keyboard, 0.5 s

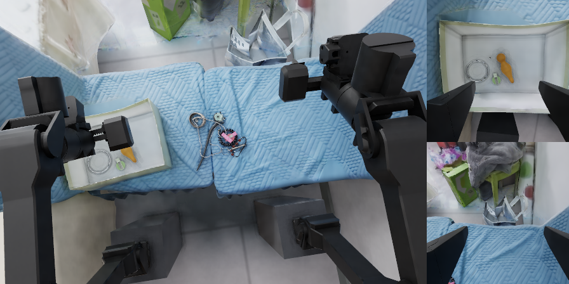R 204 493 241, -10 64 76, 99 0 14, 86. L -252 587 99, -5 98 21, 97 0 26, 71. Camera 776, 1 99 17, 100 -1 0

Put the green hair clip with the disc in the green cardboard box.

esc
